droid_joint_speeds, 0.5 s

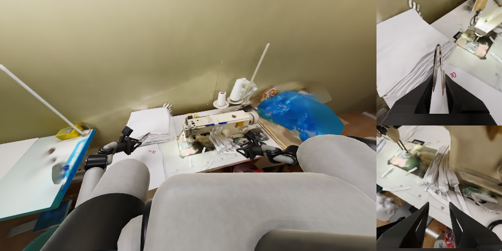R joints 7 90 -29 -124 50 3 -11, 397 -244 92, 50 50 -70, 64 -76 -9, 43. L joints 35 37 42 -123 11 25 -64, 424 376 130, 64 -46 -62, -59 -81 -1, 25. Torso joints 693. Base. Camera 63 61 669, 68 2 -74, 0 -100 -2

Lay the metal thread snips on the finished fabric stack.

[0.00, 0.01, 0.03, 0.19, 0.21, 0.00, 0.07, 0.51, -0.17, -0.09, -0.08, 0.11, -0.05, 0.17, 0.21, 1.00, 0.000, 0.000, 0.000, 0.000]
